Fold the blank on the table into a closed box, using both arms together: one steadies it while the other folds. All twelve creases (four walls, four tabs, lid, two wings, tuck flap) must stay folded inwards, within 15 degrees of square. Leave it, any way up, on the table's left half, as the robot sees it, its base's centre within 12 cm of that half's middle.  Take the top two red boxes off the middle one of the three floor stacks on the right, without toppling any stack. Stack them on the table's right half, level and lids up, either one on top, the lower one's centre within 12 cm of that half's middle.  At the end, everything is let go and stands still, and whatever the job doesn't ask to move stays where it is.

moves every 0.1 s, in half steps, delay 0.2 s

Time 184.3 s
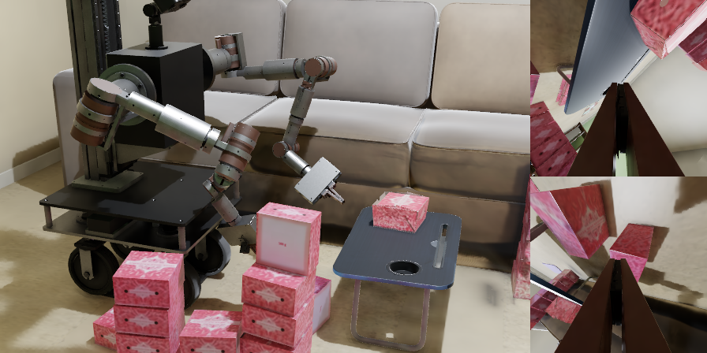C520 R499732707552584515426536557000e479631631 L565701740569545444568433530000e544596790

L483518500508512497500
L481518500506512500500
L482520502506514500500e504510505
L482520502508514497500
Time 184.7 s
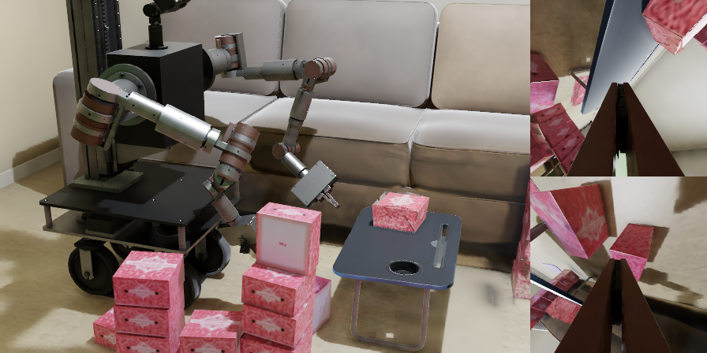C520 R499732707552584515426536557000e479631631 L560705740563549440570432519000e544598789

L480520503508514499500
L482518502506512500500
L484516504506512498500
L481518507508512499500
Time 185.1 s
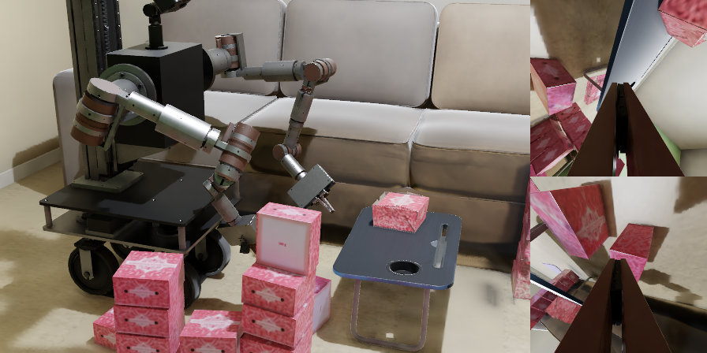C520 R499732707552584515426536557000e479631631 L556710740558551436571430508000e543599789

L480520509506512500500
L481518507506514500500
L481520507506514500500
L489510504504508499500
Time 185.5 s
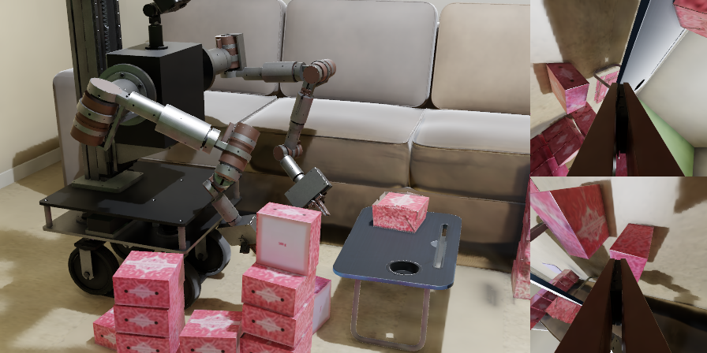C520 R499732707552584515426536557000e479631631 L552714742551555434572430497000e543601788

L488512508504508499500
L483516511504510501500
L481518513506510500500
L483518511506512500500
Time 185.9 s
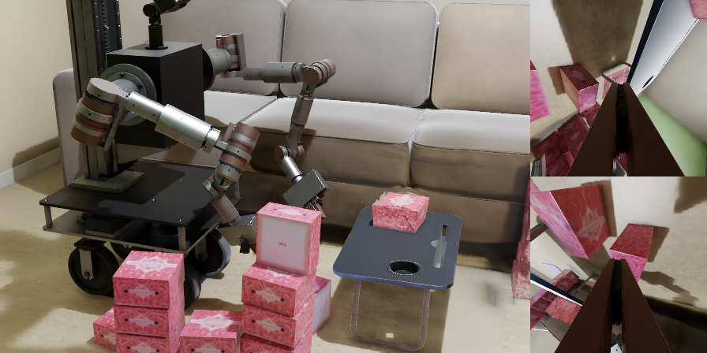C520 R499732707552584515426536557000e479631631 L549717743546557432571430490000e543602788

L481518511506512500500
L485514512504510501500
L484514510504510501500
L483516511506512500500
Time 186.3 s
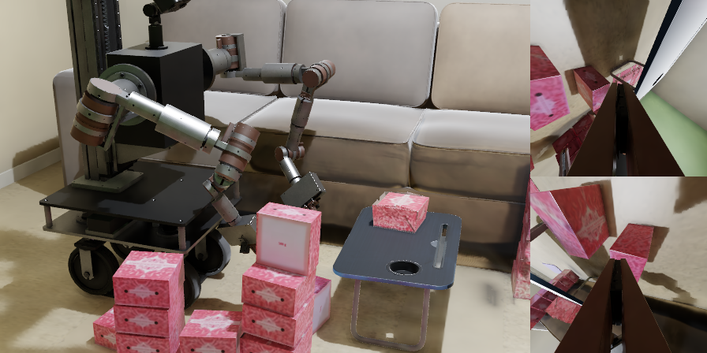C520 R499732707552584515426536557000e479631631 L544720745540560430569431480000e542604787

L481518511506512500500
L484516510504510499500
L486514509504510501500
L486514509504510501500
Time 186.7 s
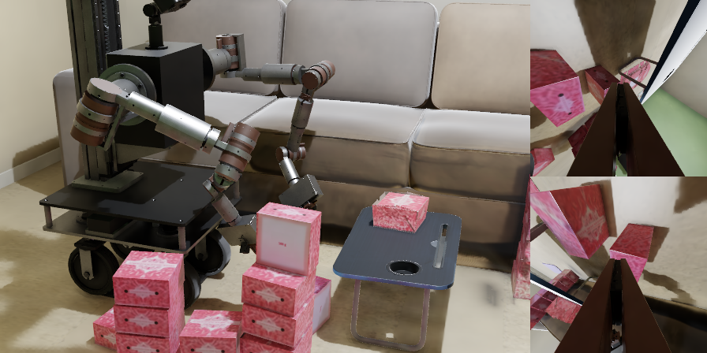C520 R499732707552584515426536557000e479631631 L541724748534562430567431472000e542605787

L490510508504506499500
L492508507504506499500
L489508506503508501500
L491510505503506501500
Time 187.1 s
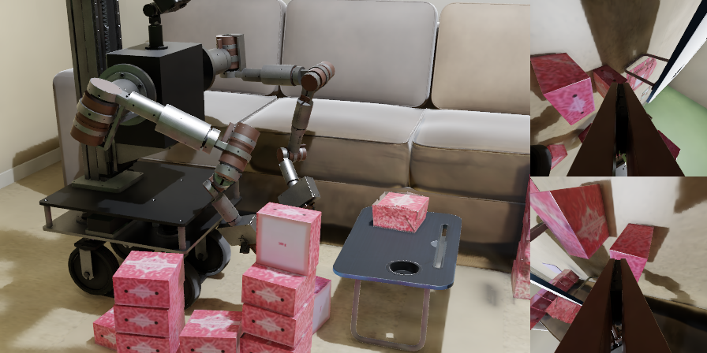C520 R499732707552584515426536557000e479631631 L539726749530564430565432466000e541606786

L493508505502504499500
L491508505502504499500
L493508505502504499500
L493506505503504501500
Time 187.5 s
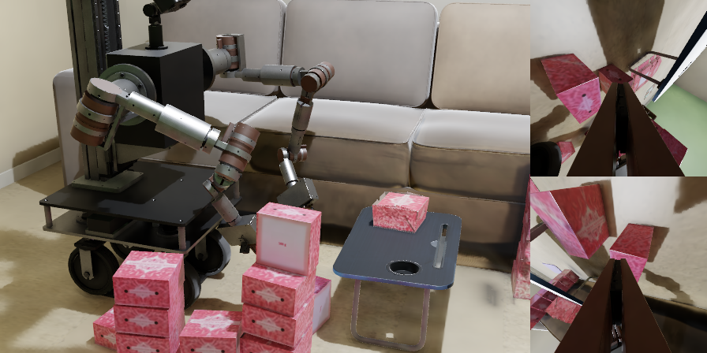C520 R499732707552584515426536557000e479631631 L537728751527566430564433462000e541607786

L495504504503504501500
L497504503502504499500
L494504502
L494504502502502499500
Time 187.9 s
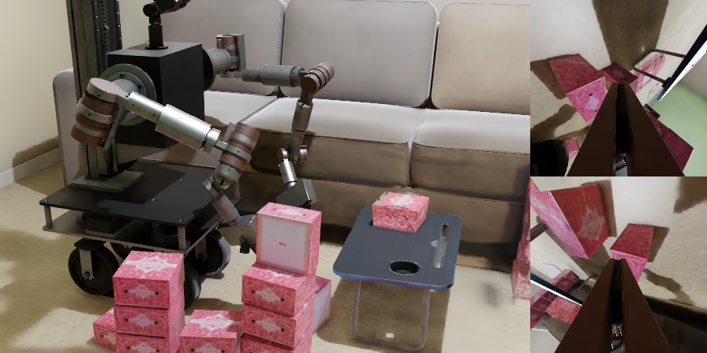C520 R499732707552584515426536557000e479631631 L535729752525567430563434459000e541608786

L497504503
L499502503500504500500
L496502501
L499502503
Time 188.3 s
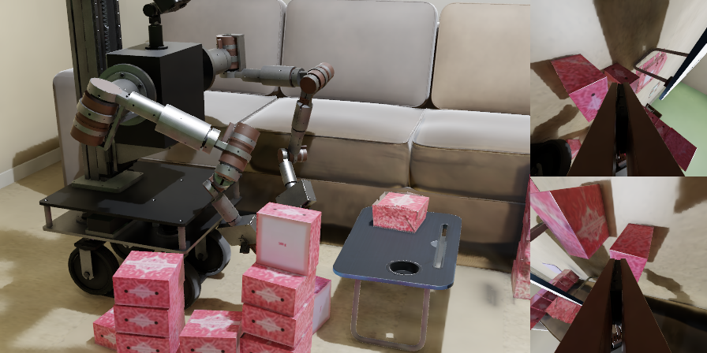C520 R499732707552584515426536557000e479631631 L534730752523567430562434458000e541608785

L497504503502502499500
L496504501
L496502501
L496502501500502500500
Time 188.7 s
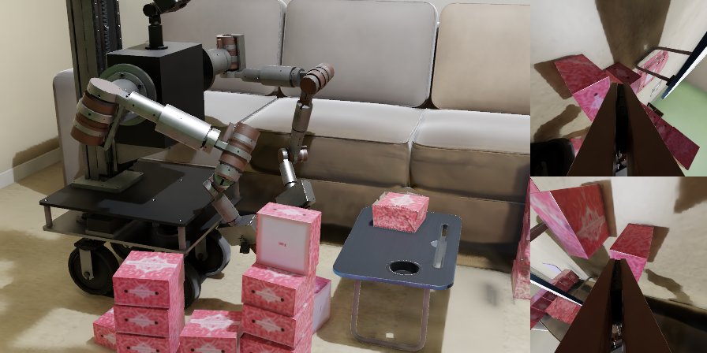C520 R499732707552584515426536557000e479631631 L534730752523568430562434457000e540609785

L496504501503504501500
L497504503
hold
hold
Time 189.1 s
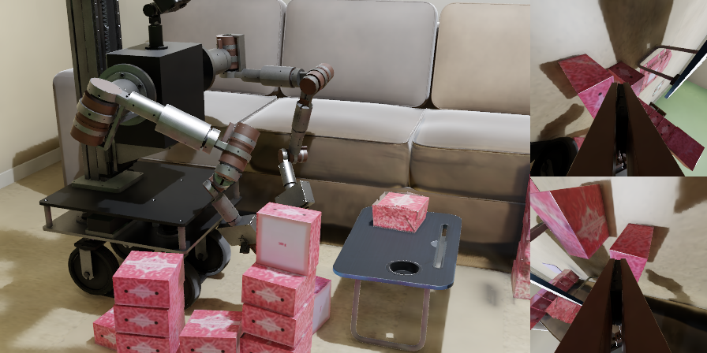C520 R499732707552584515426536557000e479631631 L533732753521569431561435454000e540609785

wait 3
R499512503 L497512499
R501524502 L497524497
R501528502 L495528498
R501528502 L495528498
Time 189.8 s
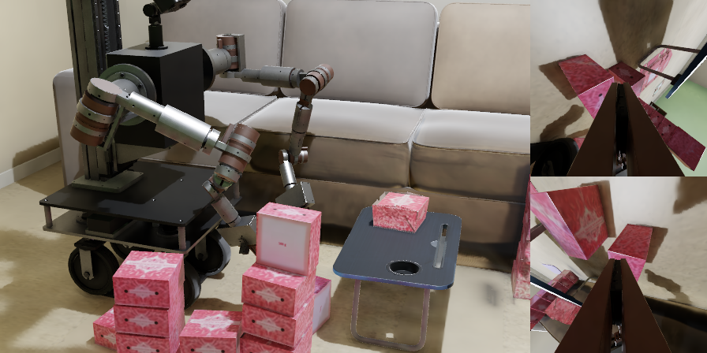C520 R499734707552584515426536557000e479632631 L533734753521569431560435454000e540611785

R499528503 L494528496
R499526503 L494526496500502500500
R499526503 L495526498
R499516503e488522496 L499516498
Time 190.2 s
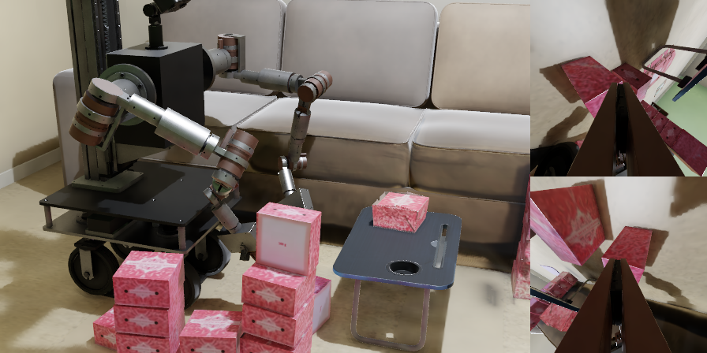C520 R499740708552584515426535557000e477636632 L532740752521569430560435454000e538616785

R499518503498500501500e487524494 L497518499
R499526503 L497524497
R499526503 L494526496
R499526503 L494528496
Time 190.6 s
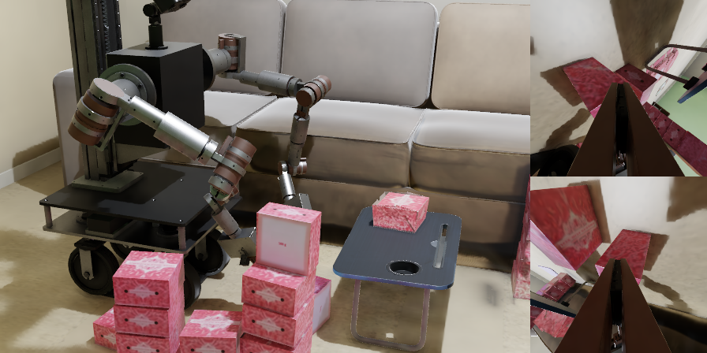C520 R499745708552584514426536557000e474641633 L531744752520569430560435453000e537621785

R499528503 L495528498
R499528504 L495528498
R501528502 L495526498
R501526502e482526498 L495526498497500499500
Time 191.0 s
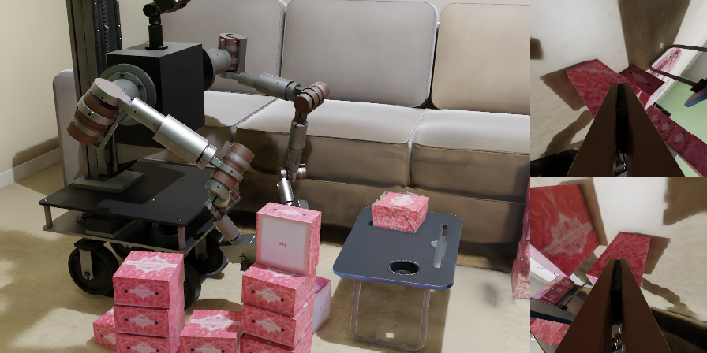C520 R499751709552584515426536557000e472645634 L531750751520569430560435453000e535626785

R499526504e480528497 L494528496
R499528504 L495528498
R499526503 L497524497
R501522502 L495522498
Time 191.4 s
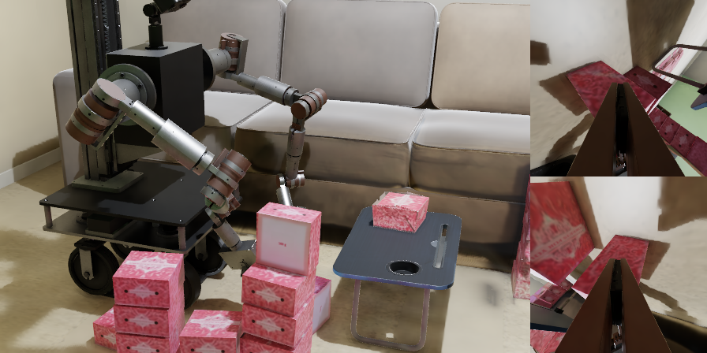C520 R500757709552584514426536557000e469649635 L530756750521568430559434454000e533632786

R501520504 L495520498
R501518502 L497518497
R499512503501498502500 L497512497
R501512502e485516495 L497512499
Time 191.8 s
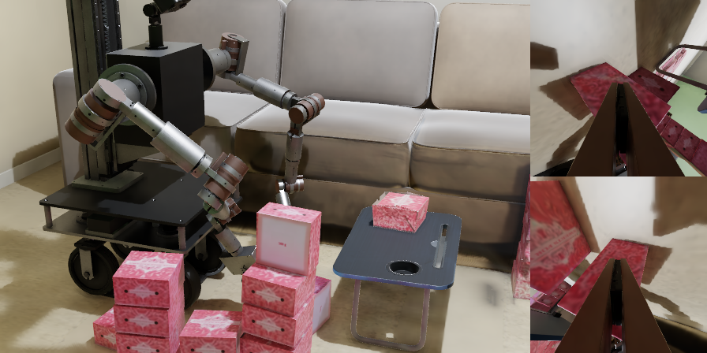C520 R500761710552584515426536557000e467652636 L529760749521568430559434454000e531635787

R503512501e482520496 L499514498
R501512502 L497512499
R501512502 L497510497
R501510502 L497510499
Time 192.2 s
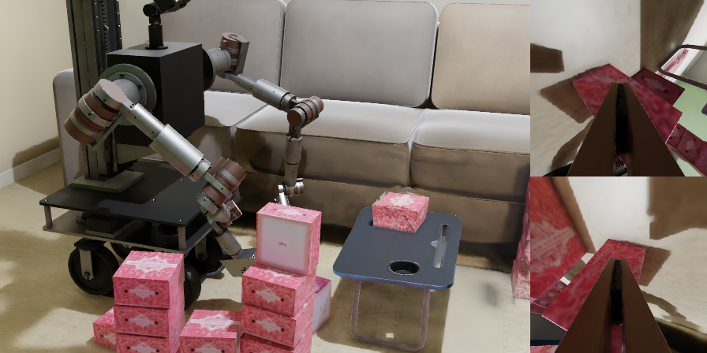C520 R500764710551585515425535556000e465655636 L529763749521568430559434454000e530638787

R499510503 L497510499
R499508503 L499508498
R500506500e487514498 L499508498
R500506500e486516497 L499506498
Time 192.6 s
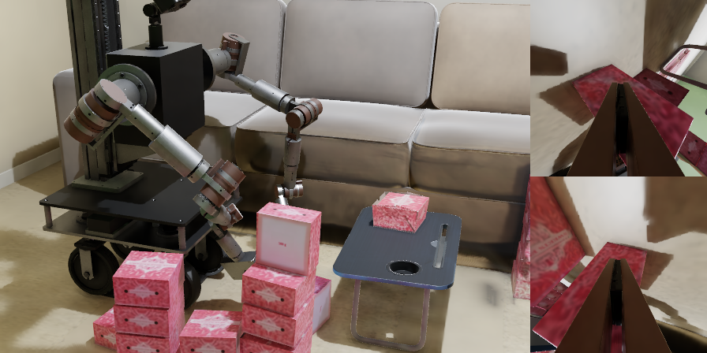C520 R500766710551585515425535556000e464656637 L529765748521568430559434454000e529640787

R500508500 L498506501
R501506502 L498506501
R501504502 L497504499
R501504502 L499504498
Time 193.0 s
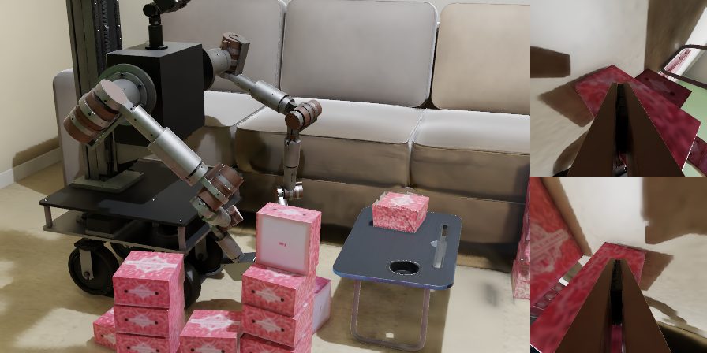C520 R500767711551585515425535556000e462658637 L528766748521568430559434454000e528641788

R500504500 L500506500
R500504500 L500504500e505504509
R499506503e487514498 L499504498e505502509
R501506502e485514499 L499504498
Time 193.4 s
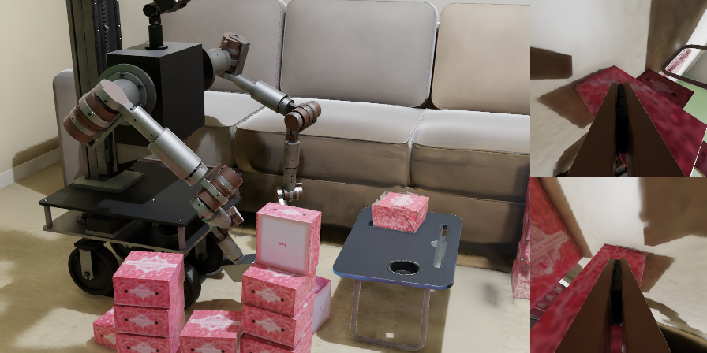C520 R501768711551585515425535556000e461659637 L528767747521568429560434454000e528642788

R498506501 L498506501
R500504500 L500506500
R501504502 L499504498
R501504502 L497504499
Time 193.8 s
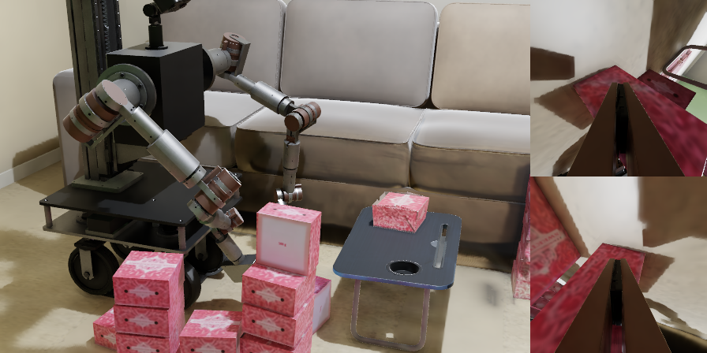C520 R501769711551585515425535556000e460660637 L528768747521568430560434454000e528643789

hold
hold
hold
hold
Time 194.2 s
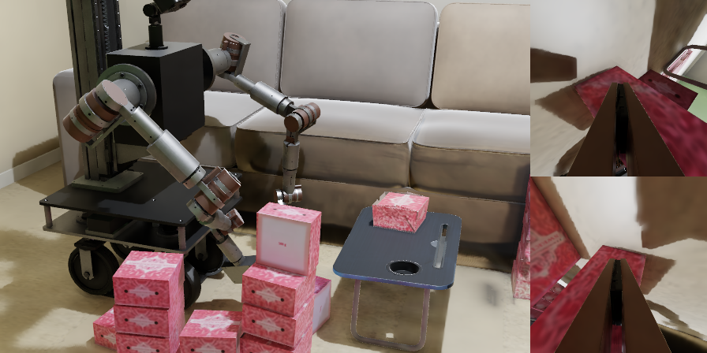C520 R501769711551585515425535556000e460660638 L528769747521568430560434454000e528643789

L499500498
R503500503 L499500496
R504500505 L499498496
R503500503 L499498496
R503500503499500498500 L499500496
R501500504e490510501 L499500496
R501500504e489510500 L497500497
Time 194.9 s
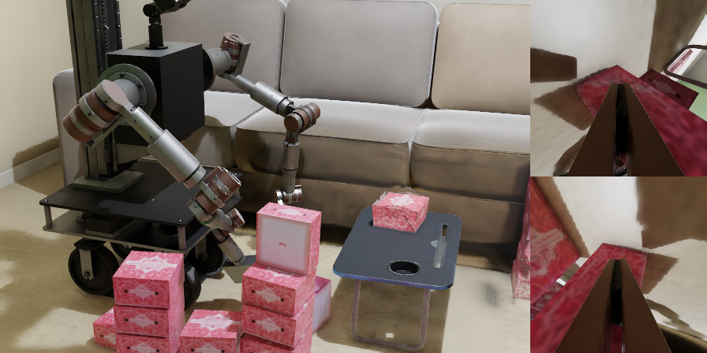C520 R502769712552584515425536556000e459661638 L528769747521568430560434454000e527643789

R501500504 L497500497
R501500504 L496500495
L499500496
R503500501 L499500496
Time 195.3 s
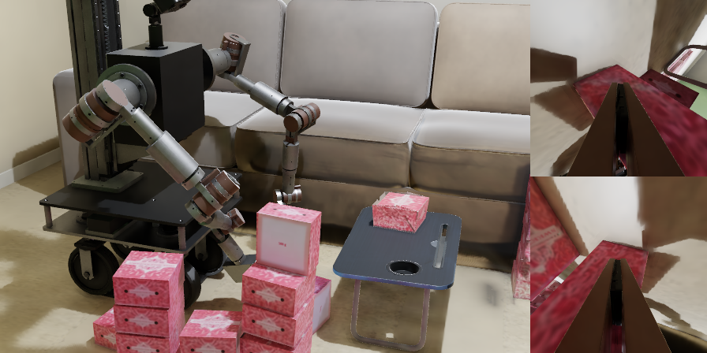C520 R502769713552584515425536556000e458662639 L528769746522568430560434455000e527643788

R503500503 L497500497
R500500500 L500500500
R500500500
hold
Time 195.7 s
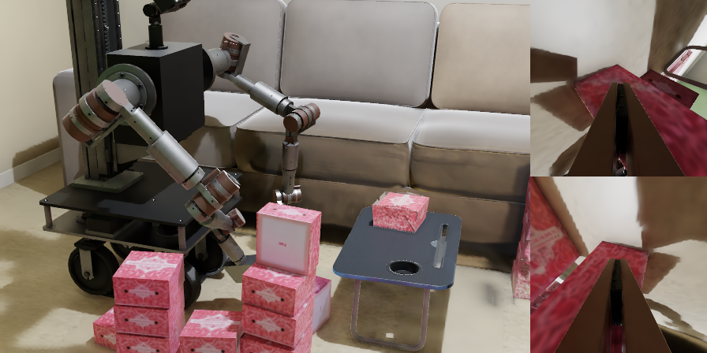C520 R502770713552584515425536556000e459661639 L528769746522568430560434455000e527642788

hold
R501498502 L499498498
R501498502 L497498499
R501486502 L497486499
R503474501 L499472498
R503456501 L501456497
R502444499 L503444497
R503438501 L504438499
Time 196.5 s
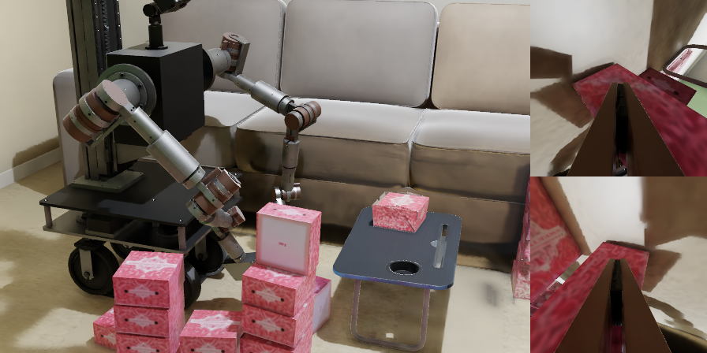C520 R501765713551585514425536556000e460660637 L526764747521569430560435454000e529638787

R506436500e517478475 L506436498
R506436500e517476477 L506434498
R502436499 L503434497
R504464499 L503462497
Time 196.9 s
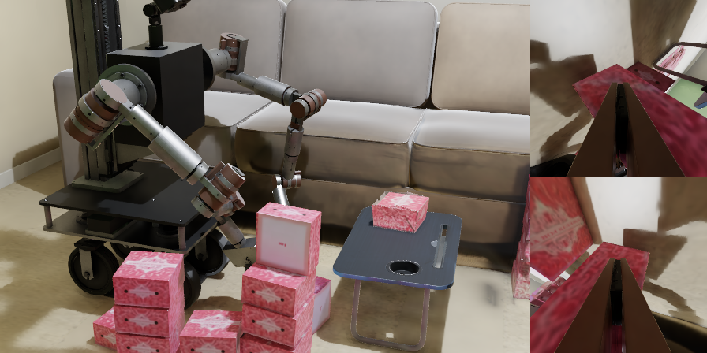C520 R502751713551585514425536556000e464655632 L527751747521569430560435454000e533628784

R504492501 L504490499
hold
hold
hold
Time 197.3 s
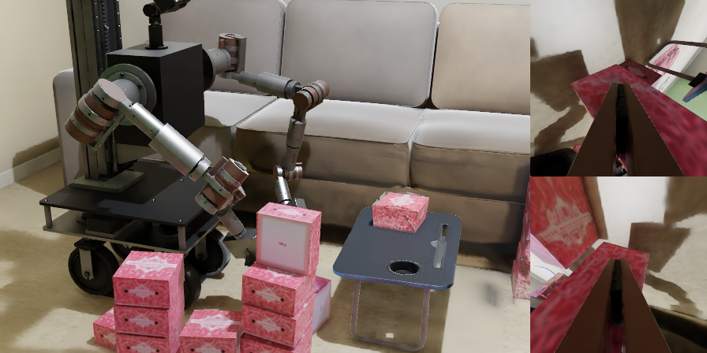C520 R502747712551585514425536556000e466652631 L528745746522568430560434454000e535622783

L499500498
R503498503 L497500497
hold
hold
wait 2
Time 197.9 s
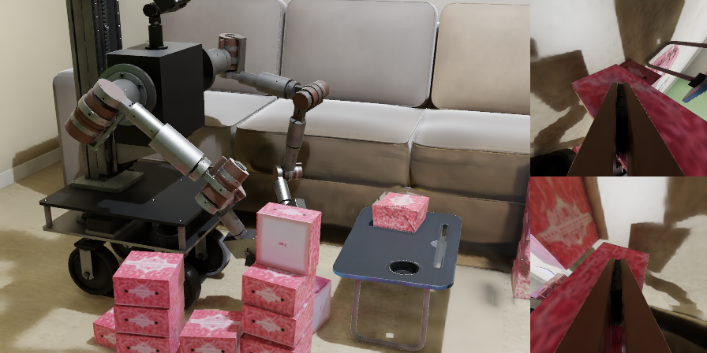C520 R503747712551585514425536556000e467652630 L528745746522568430560434455000e535621783

R506482494499498498500 L500482494500498500500
R511464490499496496500 L502464489499494498500
R520454480498492494500 L506454481496492495500
R526450472495490493500 L508452476494490494500
R530448466495490491500 L510450473495490493500
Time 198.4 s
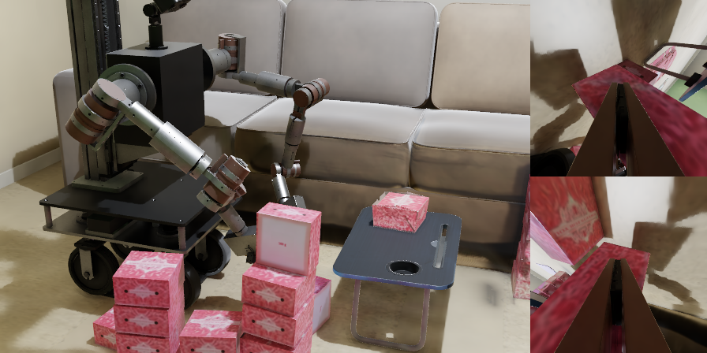C520 R504741710552584515424538553000e469648627 L528740745526568431561433457000e535618781

R531448463497488491500 L509450471495490493500
R533448463495488491500 L508448469495490491500
R533448463495490491500e525434470 L509450471495488491500e503474497
R520470480498494494500e519456487 L505472483497494497500e508488506
